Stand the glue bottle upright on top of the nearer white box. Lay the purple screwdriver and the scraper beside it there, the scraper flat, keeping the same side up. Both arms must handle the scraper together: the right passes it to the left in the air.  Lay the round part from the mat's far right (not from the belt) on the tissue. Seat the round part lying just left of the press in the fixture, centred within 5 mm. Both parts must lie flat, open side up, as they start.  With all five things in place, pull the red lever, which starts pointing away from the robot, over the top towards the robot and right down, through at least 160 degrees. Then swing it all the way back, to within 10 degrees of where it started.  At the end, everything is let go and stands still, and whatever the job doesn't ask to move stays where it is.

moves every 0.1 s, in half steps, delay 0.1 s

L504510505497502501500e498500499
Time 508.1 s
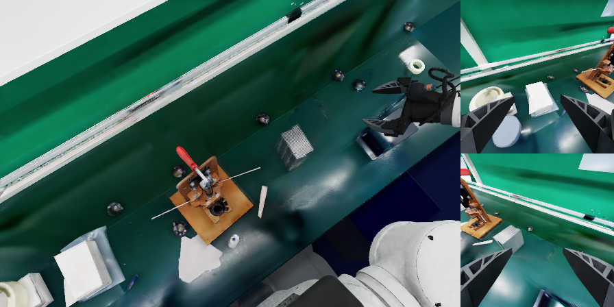C570 R590687350427558536543498590089e636620254 L402685223485556582598500519090e486670155

L515540518489510503500e498498496
L530574535479520504500e495496492
L549600546474528505500e493492489
L566614549471536508500e495490485
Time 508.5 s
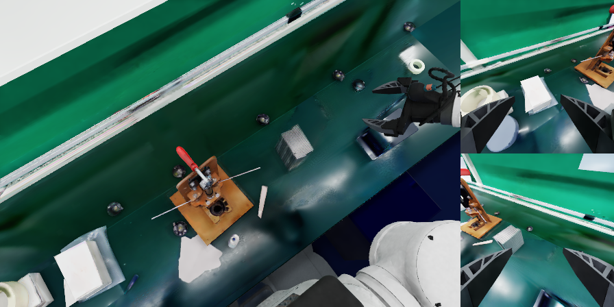C570 R590687350427558536543498590089e636620254 L406696227490564576600504509090e486670154

L584618546471542508500e495490485
L593610540473542509500e495490485
L591594532479540508500e497490486
L580570523485534505500e497492489
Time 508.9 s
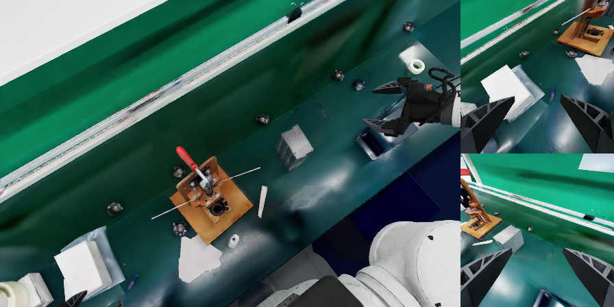C570 R590687350427558536543498590089e636620254 L422719236505578563597511479090e485668152

L551542512491520504500e500496493
L521516504496508502500e500498496
L504504500
hold
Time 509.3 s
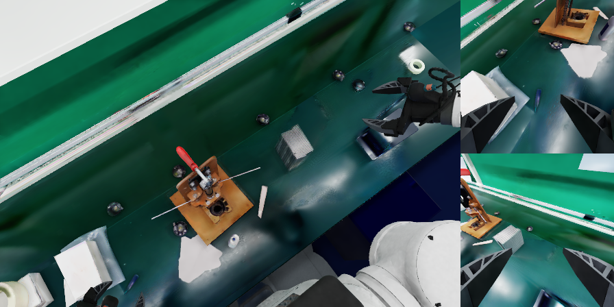C570 R590687350427558536543498590089e636620254 L431727239510581557593512466090e485667151

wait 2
R489502495502492497500e501496505
R461508483508472484500e501484522
R422514462514444473500e500470542
R392522439520420468500e496462561
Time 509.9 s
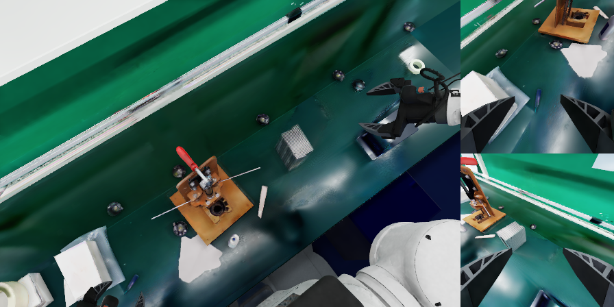C570 R585689348428563527528491595089e636618257 L431727239510581557593513466090e484667151

R380536413520404468500e490462574
R380542390517396473500e484468579
R395542376515396479500e479478576
R418536377511406486500e478486566
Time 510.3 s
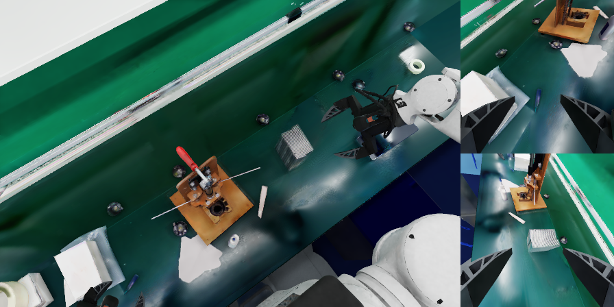C570 R563697329438578489457478588089e634611271 L431727239510581557593512466090e484667151

R443528397507426492500e479494553
R468516434504454498500e487498532
R486506473500484500500e494500513
R496500495
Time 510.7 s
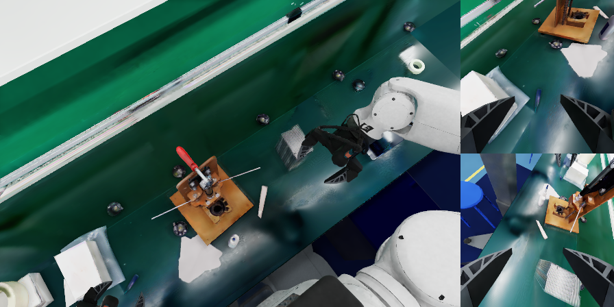C570 R553702311452582468422477559089e630609280 L431727239510581557593512466090e484667151

hold
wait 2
R495508497501496498500e498504508
R486528489502488492500e488510528
R472550476506476487500e474518550
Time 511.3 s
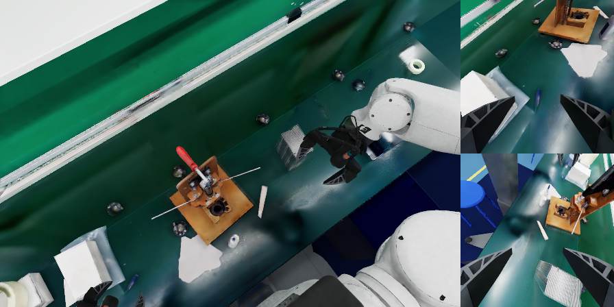C570 R552703310454583467420479557089e629610283 L431727239510581557593512466090e484667151

R459566468512464484500e460526569
R451576465519456481500e445528583
R447576468525448482500e429528590
R441570474530442485500e415522589
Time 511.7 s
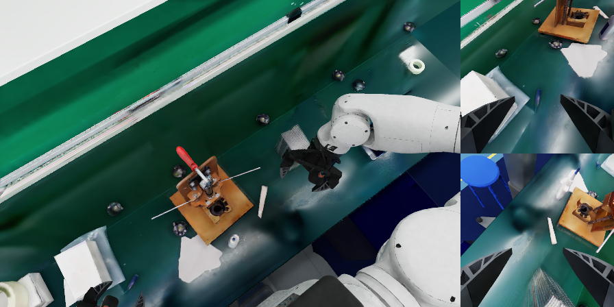C570 R545718306475592469406485531089e620614297 L431727239510581557593512466090e484667151

R440558483535442489500e405512587
R439546489537442492500e402506576
R441532492536444498500e407500561
R445520495530452504500e418496546
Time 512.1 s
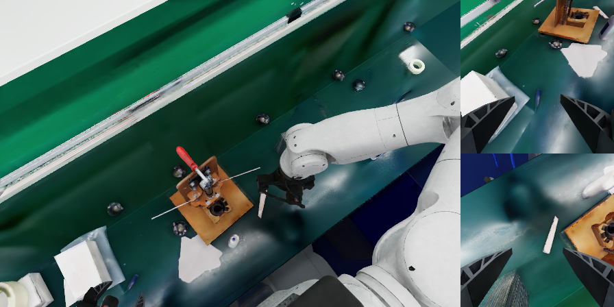C570 R533730305491599489401490487089e602617313 L431727239510581557593512466090e484667151

R458512496521464504500e435494531
R475506494513478501500e459496517
R489502495506490501500e484498507
hold
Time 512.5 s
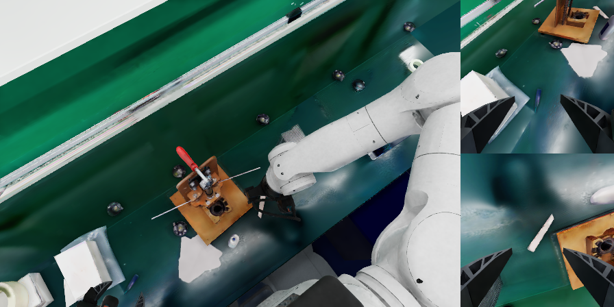C570 R525732304490599502407491465089e590617319 L431727239510581557593512466090e484667151

hold
hold
hold
R500508500500500500460 L501510503500500500460
R500518500500500500460 L501522505500500500460
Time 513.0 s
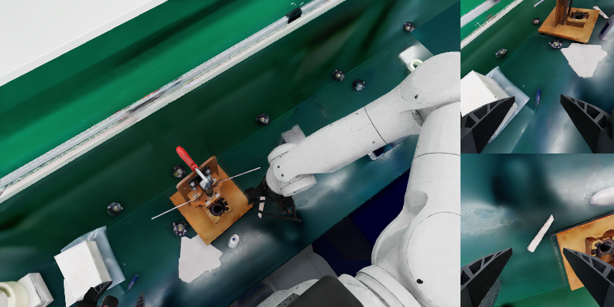C570 R525732304490599502407491464082e590617319 L431727239510581557593512466083e484667151

R502518501500500500462 L502520508501500498460
R502516501498500499481 L501518510501500498474e488500497
R502518501498500499493 L500518512500500500487e486498496
R502518501 L501520505
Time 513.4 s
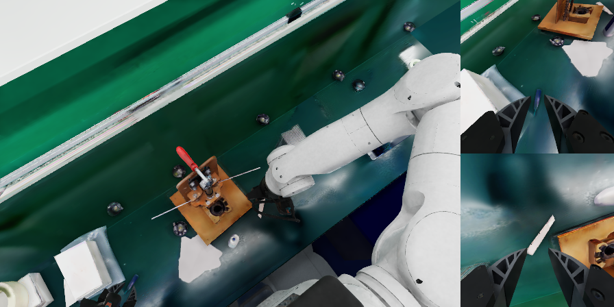C570 R525735304490599501407491464038e588618319 L431732240511581557593512466032e483668151

R502516501 L500518507
R502514501 L499516509
R502512501 L499512509
R502512501 L500510507
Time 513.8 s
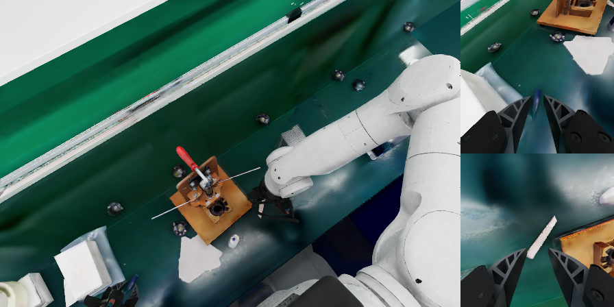C570 R525738304490599501407491464038e587620320 L431736241511582557593512465031e482668152

R502512501 L500510507
R502510501 L500510507
R502510501 L500508507
R502510501 L501508505
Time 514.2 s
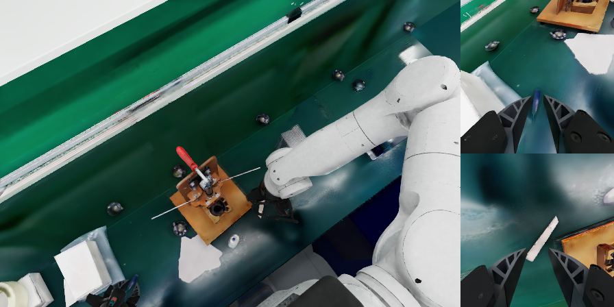C570 R525740304490599501407491464038e586621320 L431738242511582557593512465031e482669152

R502508501 L501506505
R502508501 L500506504
R502508501 L499506506
R502508501 L499506506
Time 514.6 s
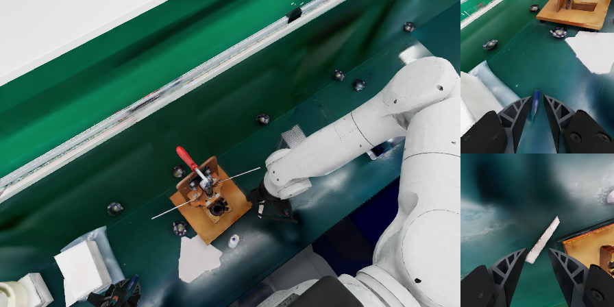C570 R525741304490599501407491464038e585621320 L431740242511582557593512465031e482669153

R502508501 L500504507
R502506501 L501504505
R502506501 L500506504
R502508501 L500506504
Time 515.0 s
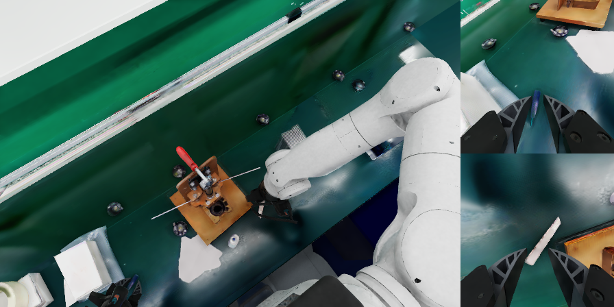C570 R525742304490599501407491464038e584622320 L432741243511582557593512465031e482670154

R502508501 L499504506
R502508501 L500504507
R502508501 L499506506
R502506501 L500504504
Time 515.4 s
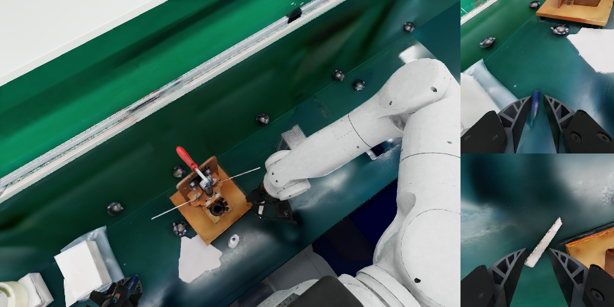C570 R525744304490599501407491464038e584622320 L431742243511582557593512465031e482670154

hold
hold
hold
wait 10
R502502501501500498463 L500500500500502500469
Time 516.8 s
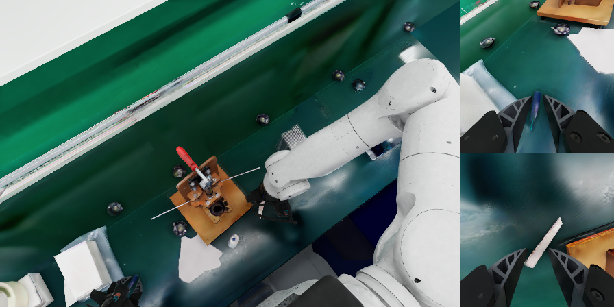C570 R525744304490599501407491464038e584623320 L431743244511581557593512465031e482670155

R502500501501500498463 L500498500500502500469
R502500501500500500478 L501498498500500500485
R502500501500500500480 L501500498500500500488
R502500501500500500480 L501500498500500500488
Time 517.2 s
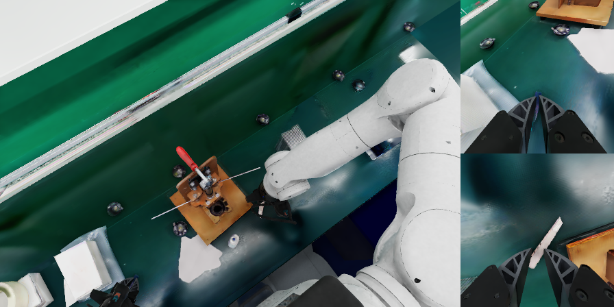C570 R525744304490599501407491464021e583623320 L431742244511581557593512465012e482670154

R502500501500500500480 L500500500500500500488
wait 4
L496470491e504496493
L492416474e512486479
L493404470e516482477
L497448482e510490487
L501488494
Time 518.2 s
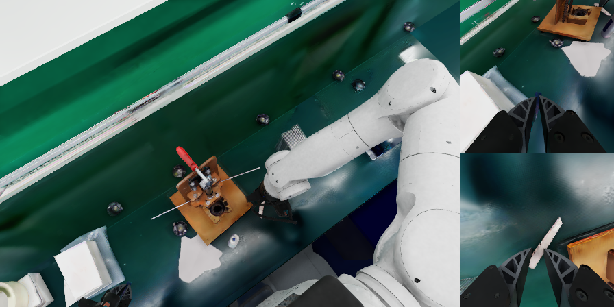C570 R525744304490599501407491464021e584623320 L430729240511581557593512465012e483668152

hold
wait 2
L498498503e500500500
L493492512504496500490e496500500
L485484528512494503490e492498498
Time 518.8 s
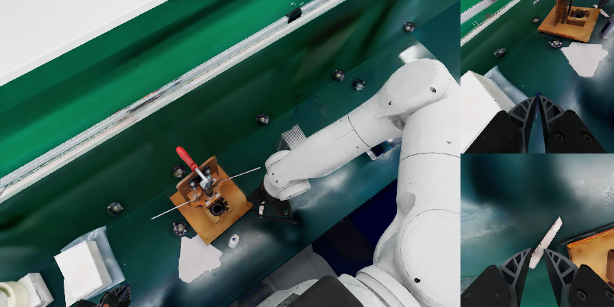C570 R525744304490599501407491464021e584623320 L430728240511581558593512466012e484668151

L478476540517490503490e486498496
L474470547518486501490e482498496
L468462553520484503490e479498496
L460454558522480502490e474498496
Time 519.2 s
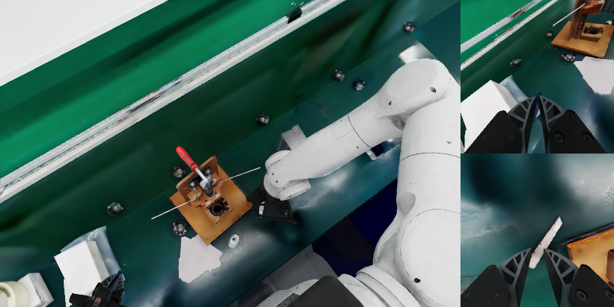C570 R525744304490599501407491464021e584623320 L425722249503573568596517477012e481667150

L456450557523476500490e473496495
L453452554522474499490e470496496
L452454548520474498490e467494496
L449456542518472497490e465494495
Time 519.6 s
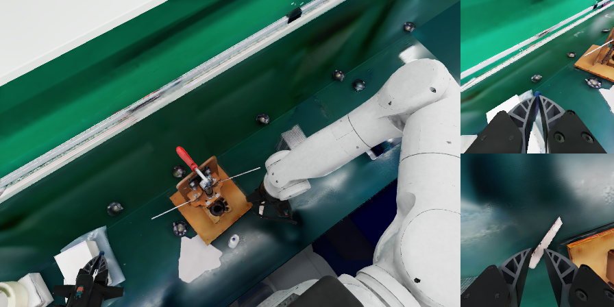C570 R525744304490599501407491464021e584623320 L415712260489561579598518499012e476666149

L450464533515468495490e465492495
L452474522510468492490e465490495
L456486511506468490490e464490494
L458496503502468489490e464488497
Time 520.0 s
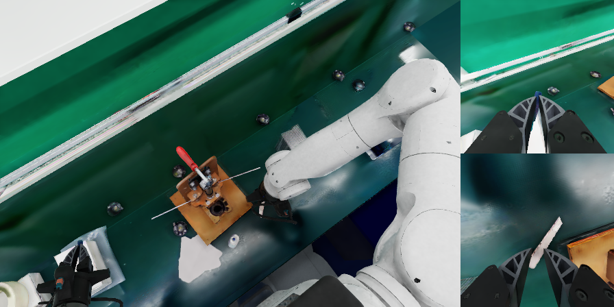C570 R525744304490599501407491464021e584623320 L404706265472554579596511526012e469665148

L466508494496470488490e464488497
L471514487492472490490e464488497
L476522478487476490490e466488498
L483528473486478489490e468486499
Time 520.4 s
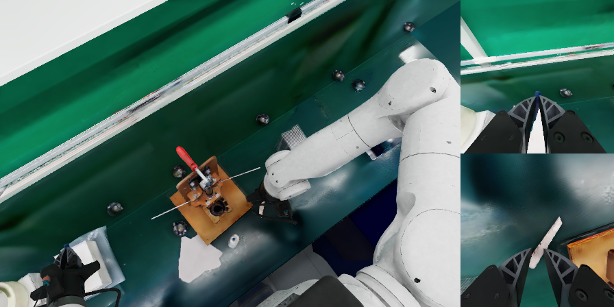C570 R525744304490599501407491464021e584623320 L397708262460560569588504547012e462662147

L488528469483478490490e468486499
L496530465480482490490e471486498
L497526466480486495490e475488499
L498526464480488495490e477488500
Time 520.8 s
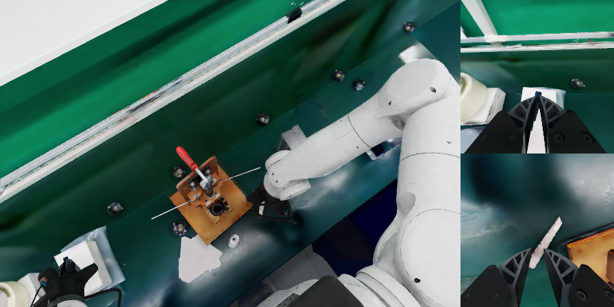C570 R525744304490599501407491464021e584623320 L395715254455572553580505560012e456659147

L503522469483492494490e479490499
L502516471485494498490e484490500
L501512475487496499490e486492501
L504510482489498498490e488494500
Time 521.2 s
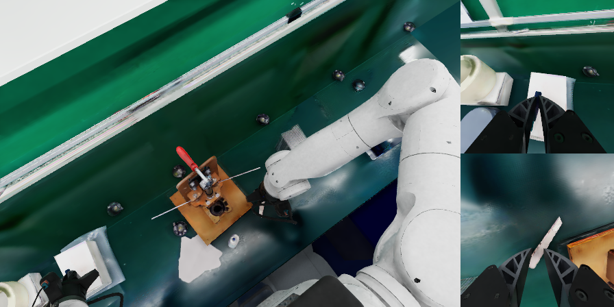C570 R525744304490599501407491464021e584623320 L395720247455580540576510564012e453658147

L501504491494498499490e492498502
Le496500502
hold
hold
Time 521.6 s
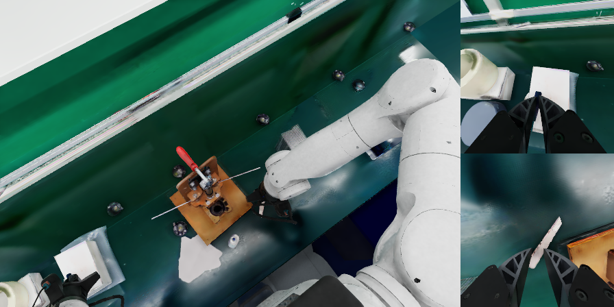C570 R525744304490599501407491464021e584623320 L396721245456582537575512565012e452657147

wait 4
L500510500e499502502
L497528501e499504506
L496532502500498500490e498506508
L499518502e500504504
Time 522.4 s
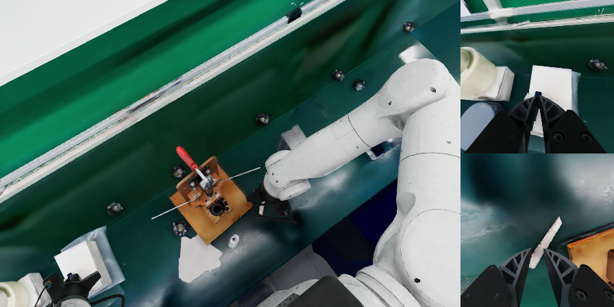C570 R525744304490599501407491464021e584623320 L395724245455581537575512565012e451657147

L500504500
hold
hold
hold
L500500500500500500524
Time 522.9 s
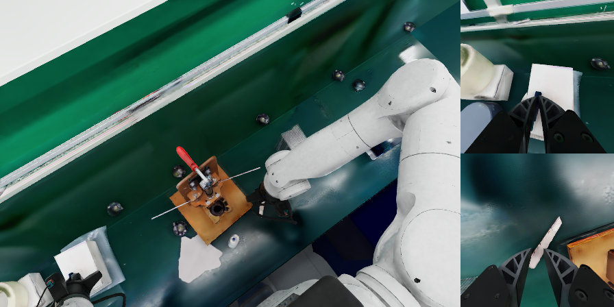C570 R525744304490599501407491464021e584623320 L395725246455581536575512565012e451658148

L500500500500500500524
L500488500500500500518
L500476500e476478493
L500480500e470472491
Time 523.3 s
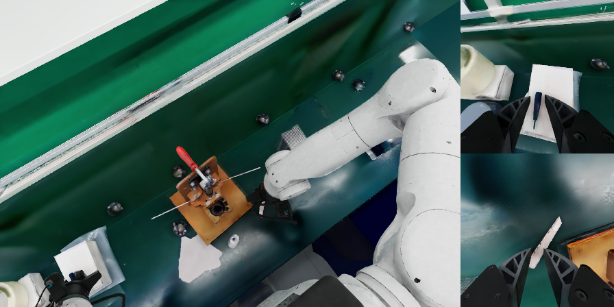C570 R525744304490599501407491464021e584623320 L395724246455581536574512566035e451657148

L500482500
L503478499
L500480500
L500492500e480480495
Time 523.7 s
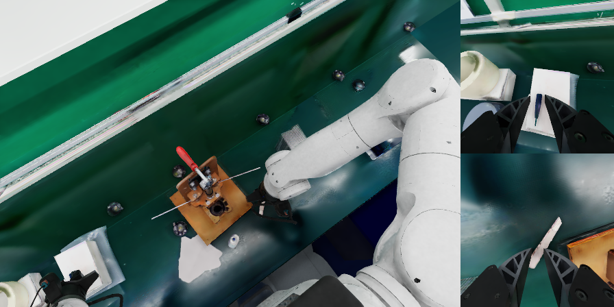C570 R525744304490599501407491464021e584623320 L395719246455581536575512566035e447654147

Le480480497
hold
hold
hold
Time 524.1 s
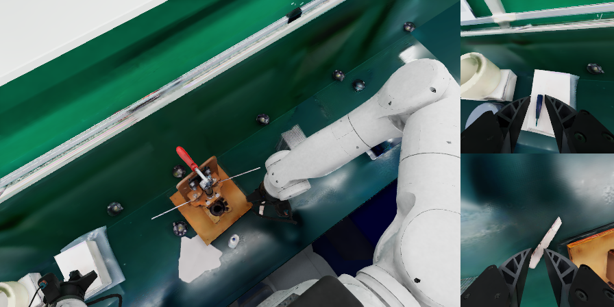C570 R525744304490599501407491464021e585622320 L395719246455581536575512566035e445652146

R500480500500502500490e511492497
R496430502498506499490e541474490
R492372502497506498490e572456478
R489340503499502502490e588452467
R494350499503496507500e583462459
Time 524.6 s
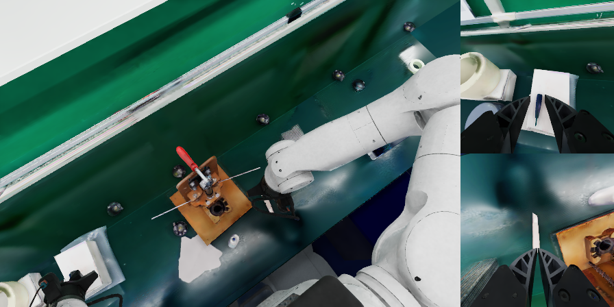C570 R525726304493600500406493466001e593617317 L395719246455581536575512565035e445652146

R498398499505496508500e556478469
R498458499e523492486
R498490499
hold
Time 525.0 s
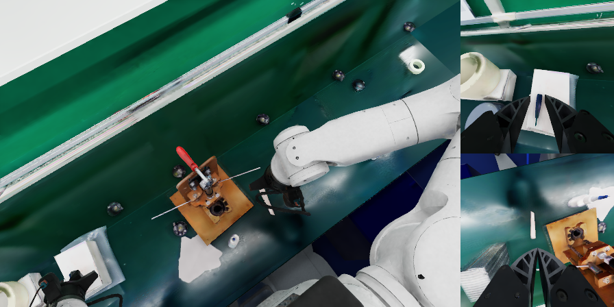C570 R525709304489599502407491464000e603613313 L395719246455581536575512565035e445651146

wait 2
R506532490500500496500e478508513
R517600468503502488500e434530535
R531652442503498483500e403558544
R529626436501494487500e417560529
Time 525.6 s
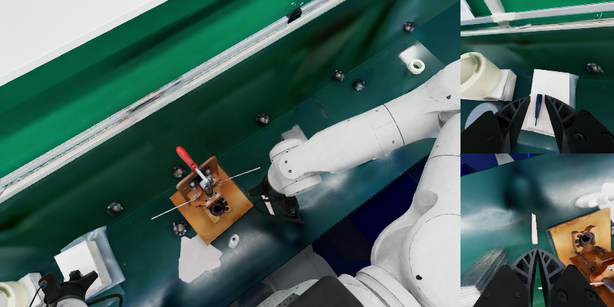C570 R526722301493600505406495466000e597616316 L395719246455581536575512565035e445651146

R517558464500496493500e460532511
R503514490
hold
hold
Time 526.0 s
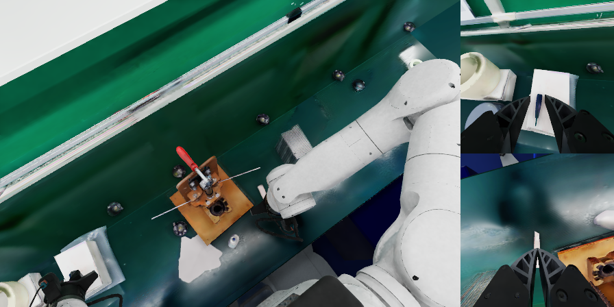C570 R529733294498600505407500464000e587622319 L395719246455581536575512565035e445651146

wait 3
R500510500500500500530
R500518500500500500530
R503520499498500499520
R503518499
R503512499
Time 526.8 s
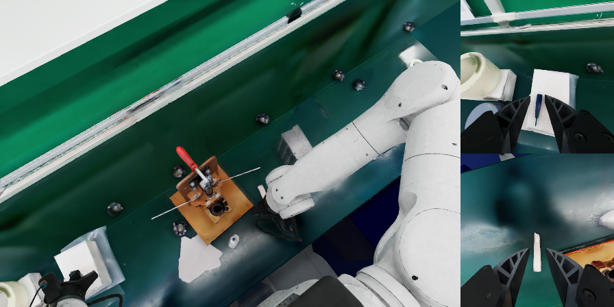C570 R529736295498600505407500464029e586623319 L395719246455581536575512565035e445651146

R501512498
R500512500
R500512500
R500512500
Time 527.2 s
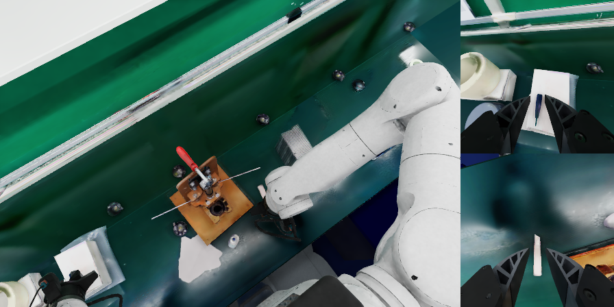C570 R529739295498600504407500464029e585625319 L395719246455581536575512565035e445651146

R501510498
R501510498
R500510500
R502510501
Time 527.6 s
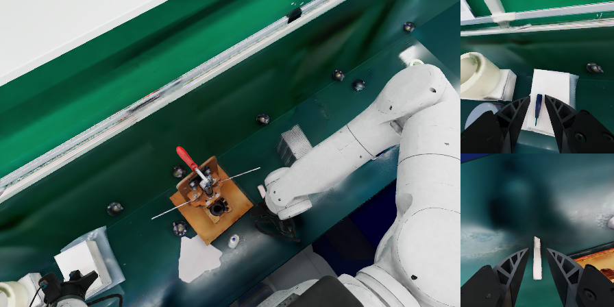C570 R529741294498600504407500464029e584626319 L395719246455581536575512565035e445651146

R500508500
R501508498
R500510500
R500510500
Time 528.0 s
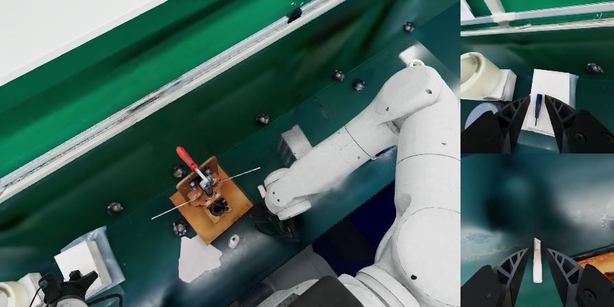C570 R529743295498600504407500464029e583627320 L395719246455581536575512565035e445651146

R500510500
R501508498
R501504498
R501502498
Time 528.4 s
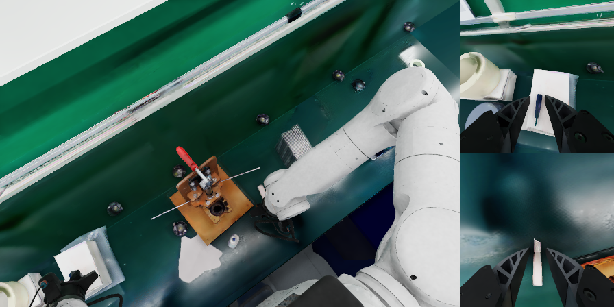C570 R529744295498600504407500464030e582627320 L395719246455581536575512565035e445651146

R503502499
R503502499
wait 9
R503502499500500500470
R503502499500500500470
R501500498500500500484
R503500499500500500489
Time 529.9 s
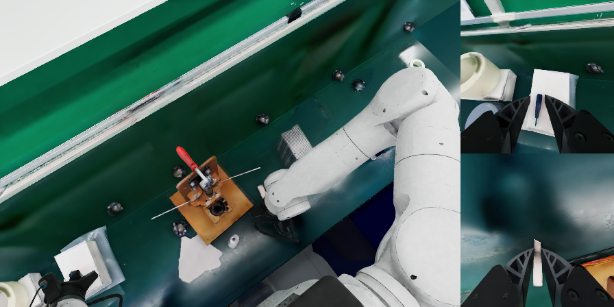C570 R529744295498600504407500464012e583627319 L395719246455581536575512565035e445651146

R503500499500500500489
R501500498500500500489
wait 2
R500480500e507492500
R496428502498504496490e533470496
R488370504e561450488
R482340506e579442478
